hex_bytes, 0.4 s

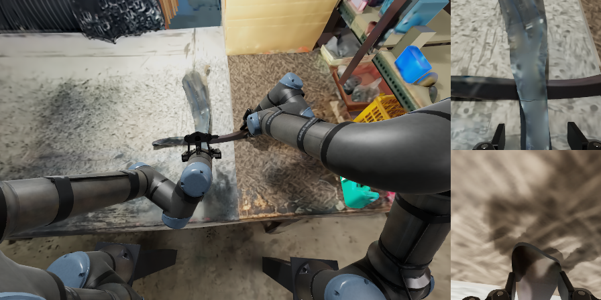R 89 741 470, -48 87 -14, 27 0 -96, 46. L -90 670 340, -6 75 65, 100 1 9, 65. Camera 761, 0 89 45, 100 0 0

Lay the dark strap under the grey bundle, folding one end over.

800800800800800800F0E8258087D280080080040D
